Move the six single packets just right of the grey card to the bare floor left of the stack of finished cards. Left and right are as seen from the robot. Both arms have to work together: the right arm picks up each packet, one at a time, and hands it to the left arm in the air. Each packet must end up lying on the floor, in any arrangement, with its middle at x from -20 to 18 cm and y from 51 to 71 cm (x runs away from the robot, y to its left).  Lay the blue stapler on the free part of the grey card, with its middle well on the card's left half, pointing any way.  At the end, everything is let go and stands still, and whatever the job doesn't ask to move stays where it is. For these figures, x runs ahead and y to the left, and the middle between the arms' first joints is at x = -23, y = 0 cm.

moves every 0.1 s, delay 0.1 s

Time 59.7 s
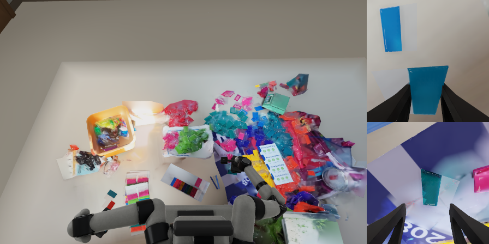C556 R580851385491600499519503598050e601761307 L380852289510599500588491454032e406721280

R504505502501501496500 L490506495500501505500
R503505501500501497500 L489505496500501505500
R502505502500501496500 L489505497500501505500
R502506502500501495500 L490506497500501506500
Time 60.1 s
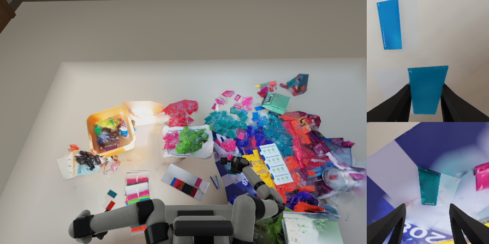C556 R581853385495600499521502598050e600762308 L380854289506600501588495453032e406723279

R500506502500501496500 L491507496499502506500
R501504501501501497500 L492505497499501504500
R501501501 L494502499
L492499498
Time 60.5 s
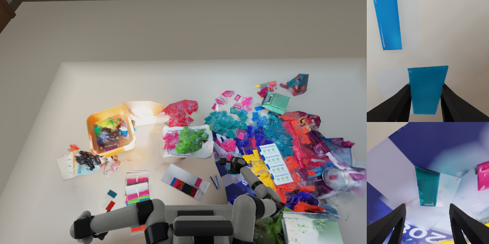C556 R581855386499600499522501598050e598762309 L379856289503600500588497452032e406725279

L491499498
L491499498
L491499498
L494499498
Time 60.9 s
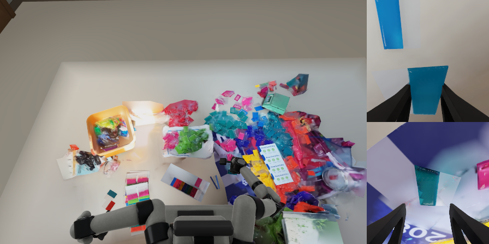C556 R581855386500600499522501598050e598762309 L378856288502600500588498452032e406725279

L497499499
L497499499
hold
hold
hold
